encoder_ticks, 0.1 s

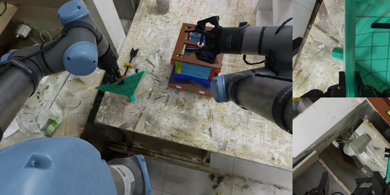R joints -67 -113 -121 20 138 99, 522 34 366, 22 90 -38, -66 -15 -74, 53. L joints -64 -85 -127 -68 83 -90, 393 266 253, -8 -19 -98, 89 43 -15, 12. Camera 91 7 885, 36 21 -91, 23 -96 -13
1282,763,666,2275,3617,3179,53,1325,1082,608,1279,2987,1026,12

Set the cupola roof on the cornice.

1282,763,666,2275,3617,3179,52,1323,1064,672,1199,2943,919,0
